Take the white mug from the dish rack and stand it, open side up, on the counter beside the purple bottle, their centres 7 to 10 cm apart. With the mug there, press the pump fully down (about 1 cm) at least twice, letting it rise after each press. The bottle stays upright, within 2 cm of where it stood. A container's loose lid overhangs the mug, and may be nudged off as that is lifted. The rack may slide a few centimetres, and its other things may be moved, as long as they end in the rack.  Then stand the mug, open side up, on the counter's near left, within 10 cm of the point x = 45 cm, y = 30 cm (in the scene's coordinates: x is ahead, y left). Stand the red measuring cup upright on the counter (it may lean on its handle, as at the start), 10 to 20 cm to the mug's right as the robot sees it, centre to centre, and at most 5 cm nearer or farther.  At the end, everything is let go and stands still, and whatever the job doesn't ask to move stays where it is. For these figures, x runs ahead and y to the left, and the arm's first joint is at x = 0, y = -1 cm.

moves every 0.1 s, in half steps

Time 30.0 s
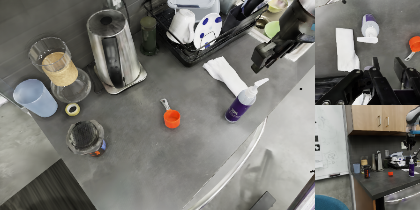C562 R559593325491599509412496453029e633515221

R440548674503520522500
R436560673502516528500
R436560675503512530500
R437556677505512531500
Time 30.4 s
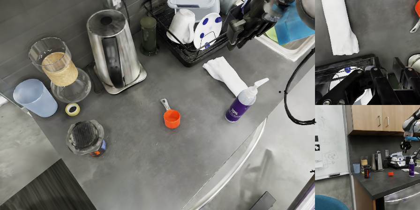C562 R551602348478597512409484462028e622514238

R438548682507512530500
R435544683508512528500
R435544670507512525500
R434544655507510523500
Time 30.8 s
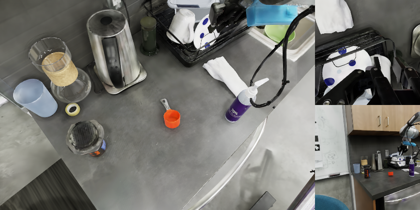C562 R542610372465592517409472468028e611518255

R439542623505508516500
R444540596505504510500
R459522562504500506500
R471506539
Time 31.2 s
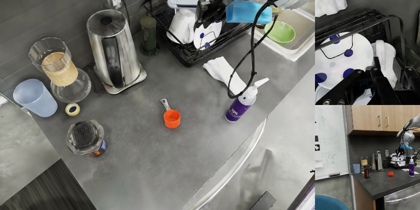C562 R536617383462591519410468471028e603524265

R482492524
R491486516
R492486512
R495492509
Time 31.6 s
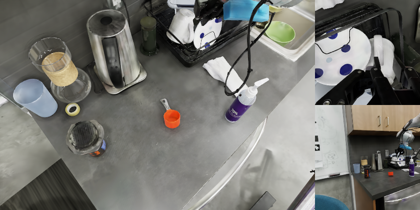C562 R535616385461590520410468470028e602525267

R496498505
R499502504
R499504502
hold
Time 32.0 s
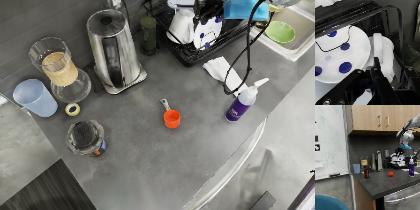C562 R535616386460590520411467470028e602525267

hold
hold
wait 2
R498516499499496502500
R496532501499492502500
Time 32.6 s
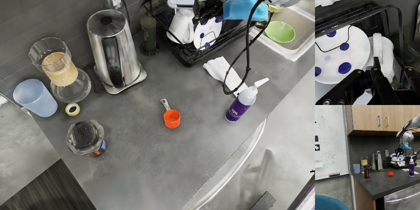C562 R534616386460589520411467469028e602525268

R493548502499490502500
R490560505499490502500
R483560507500492500500
R480554510
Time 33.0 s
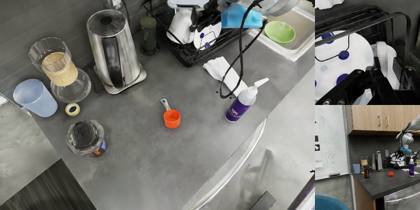C562 R533625386458589516413466465028e600527271

R480540510
R482532509
R487524508
R489522507
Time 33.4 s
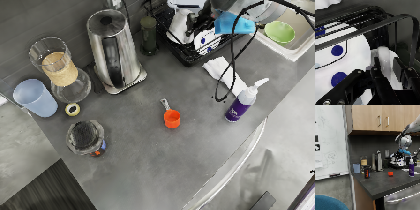C562 R530630387458589516413466464028e598530274

R491518508
R494516506
R494516506
R494518506
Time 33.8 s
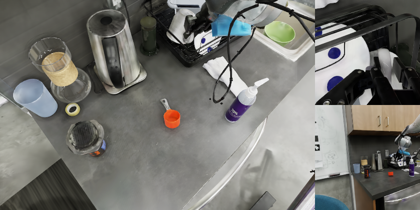C562 R529632387458589516413465464028e597531275

R496518505
R498514506
R501510504
R503506505
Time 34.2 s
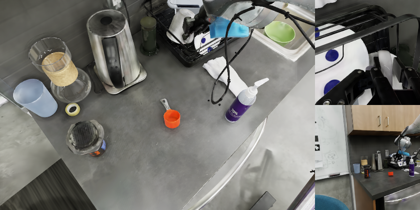C562 R528634387458589516413465464028e597532275

R503504505
R503504503
R503502503
R503502503
R504502501
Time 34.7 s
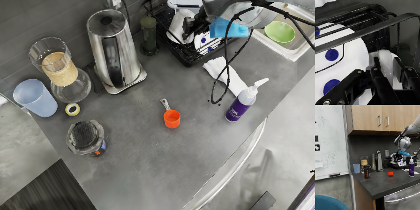C562 R528634388458589517413466464028e597532276

R502504501
R502502501
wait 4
R503502499500500500472
R503502499500500500472
R503502499500500500475
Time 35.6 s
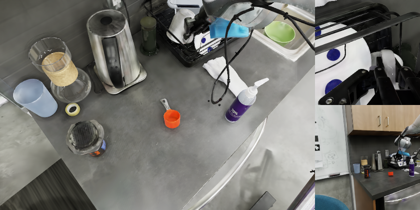C562 R529635388458589517413466464018e597532276

R499500497498500499482
R497500497498500499482
R497500497498500499482
R501488490
R505476485
R510466476
R514458469
R521448461
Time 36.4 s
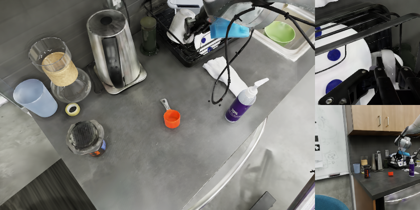C562 R529634387458589517413466464018e597531275

R525438455
R525432454
R524428451
R516428450
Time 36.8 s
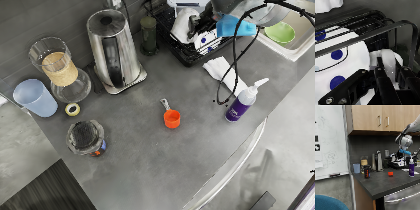C562 R531629384458589517413466463018e600528272

R508430450
R497434449
R491436449500504500490
R487432443501504503490
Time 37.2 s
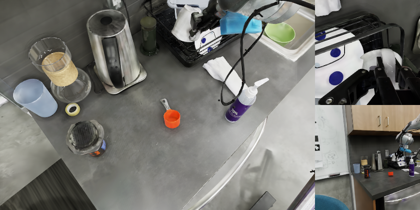C562 R532624381459589517413467464019e602525267

R478426436503502503490
R478414430505502504490
R483406427507504504490
R497422444507506504490
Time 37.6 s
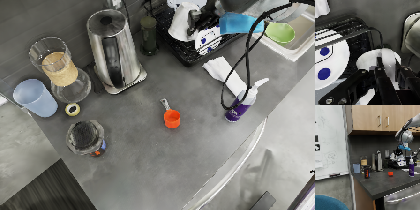C562 R528616374457588519414466463018e604522262

R508444463505506504490
R512464476504504501490
R511474485
R507478490
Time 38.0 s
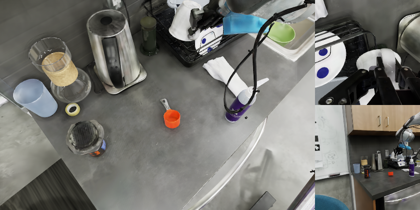C562 R529613371457588519414466463018e606520258

R507476492504504501490
R505474491
R501480490
R501488492
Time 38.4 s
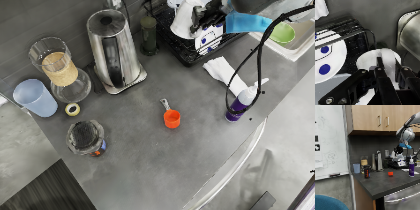C562 R529610371457588521413466464018e608519256

R499496496
hold
R499506504
R498504506
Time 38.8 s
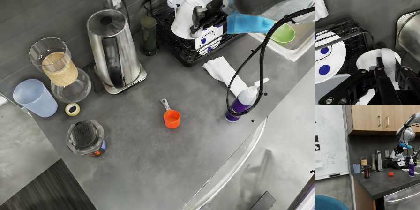C562 R530610370456587521413466464018e608518255

R498504506
R498502506
R498502506
R498502506
R498502506
R498502506
R501488490491506501490
R506474475484510503490
R517452453463520509490
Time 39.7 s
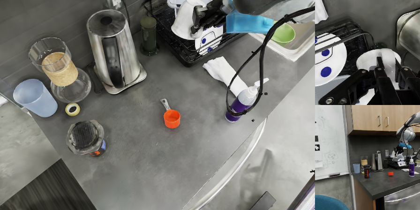C562 R530610369457588520412464469018e609518255

R528430431447528515490
R541416417431534520490
R547410406423538524490
R548430404419536522490
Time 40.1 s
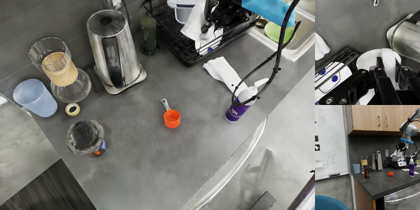C562 R536601359452588499412452499018e613517252

R543452405418534520490
R536492408417530516490
R526524412415528510490
R511558426415532510490
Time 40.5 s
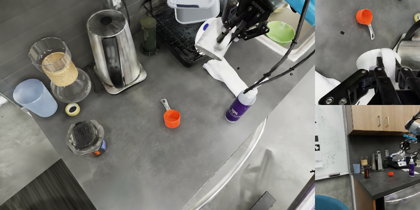C562 R543601346445579474418453533018e615517253

R500582441415536510490
R482594463418544514490
R471596478421550517490
R462586494424556520490
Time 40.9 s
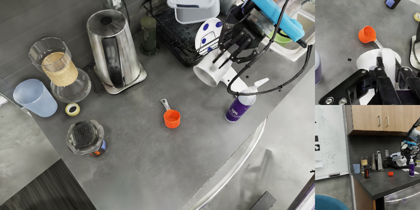C562 R542617342433564461432470567018e611521263

R458578501428558521490
R463560505438552522490
R467546504447546521490
R476532503460532519490
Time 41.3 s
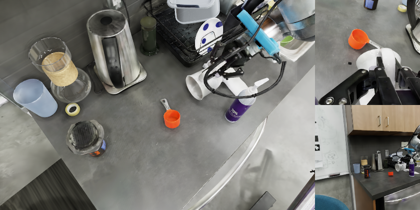C562 R538631343420548464454488588018e607526272

R483522501470522516490
R486510498479514514490
R487500496486508512490
R487494494489506513490
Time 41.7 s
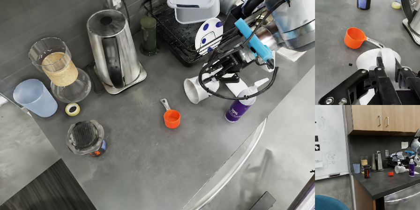C562 R538637343416544467460493591018e606529276

R489496494493504510490
R490500493493502510490
R490502493493502510490
R490504493493502508490
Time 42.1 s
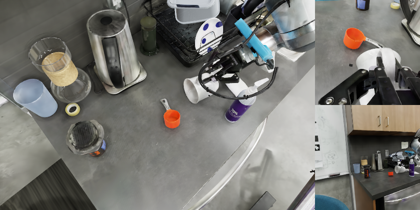C562 R538637344416543467461494592018e606529276

R490506493493502508490
R490504491495500509490
R488504490495500509490
R488504490495500509490
R488504490495500509490
R488504490495500509490
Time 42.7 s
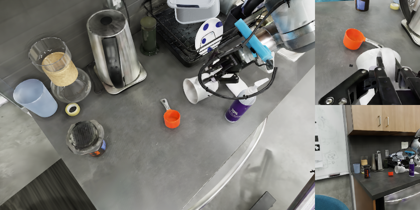C562 R537637343415542467461494592018e606529277

R492504491496500507490
R496504494496500505490
R499506496
R501506496
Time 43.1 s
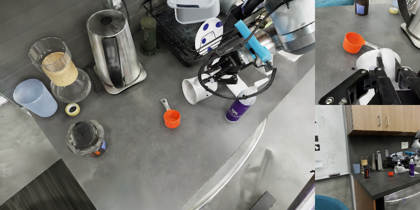C562 R536637343414538467462495592018e606530278

R501506496
R501506496
R501506498
R501506498
R501506498
R501506498
R501506498
R501506498
R501506498501498498537
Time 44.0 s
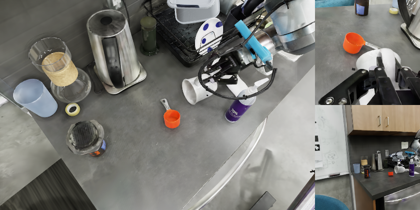C562 R536637343414538467462495592018e606530278

R503506499501498498537
R503506499501498498537
R504502501503500499528
R504498506503500499519
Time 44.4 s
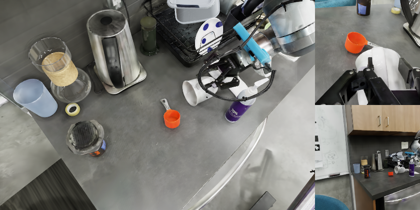C562 R536638342414537465461496592049e606531278

R506494508503500499510
R507486511506500489500
R511480512506500481500
R511474512512500464500
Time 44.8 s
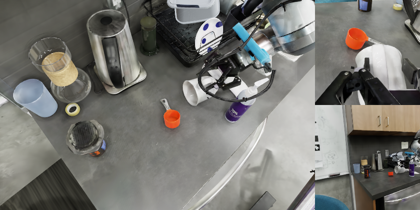C562 R537639342417542465459496591055e606530277

R512470510514502450500
R508468509520504439500
R503464503523506434500
R501464496526506433500
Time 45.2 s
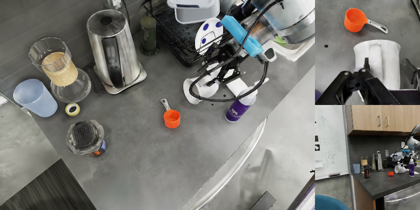C562 R538638345435570470456498590055e605525269

R502466488528508433500
R505472485529508436500
R505476483529508436500
R507480483529510436500
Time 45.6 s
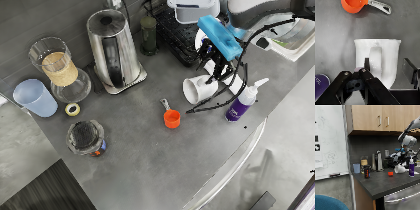C562 R538636345466592483455500590055e604521260

R507482485530510438500
R504486487530510438500
R504488487532508439500
R502488492532508439500
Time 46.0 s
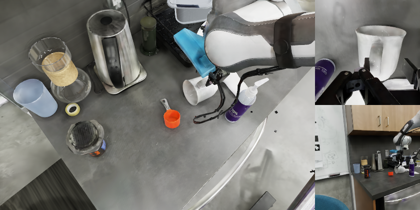C562 R538636344499600500455500590055e601520256

R501488496532508439500
R504490499531510436500
R505494504530510434500
R504500508530510432500
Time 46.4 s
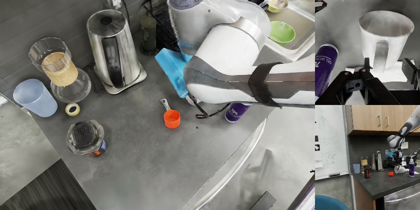C562 R539635342532593517455499589055e594523255

R503502511532510433500
R502502513530508440500
R501502515527508448500
R504498514522508459500
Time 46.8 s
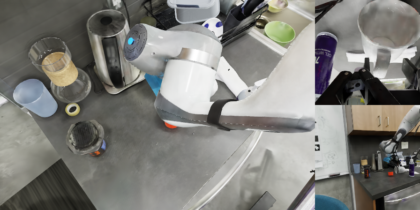C562 R539638343557577528455500589055e582529256

R506494514517508468500
R506490513511508480500
R505484510508508488500
R504482506506506494500
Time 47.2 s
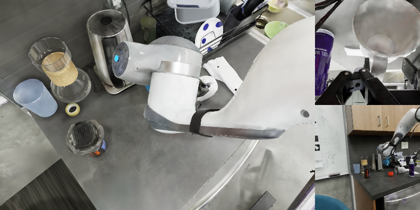C562 R540639344565570531456501590055e577533257

R506480502506506496500
R505482497505506497500
R505482497503506497500
R503486497
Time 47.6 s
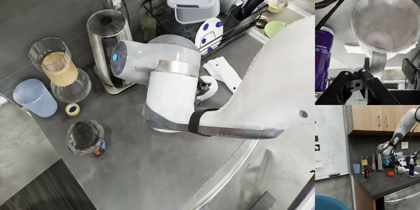C562 R540637345566568531457500590055e576533257

R501492498
hold
hold
hold
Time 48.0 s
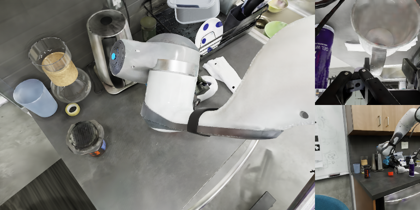C562 R540636345567567531458500591055e576533257

R501504498
R501504498
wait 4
R496504501499500502460
R491506503499500502460
R491506503499500502460
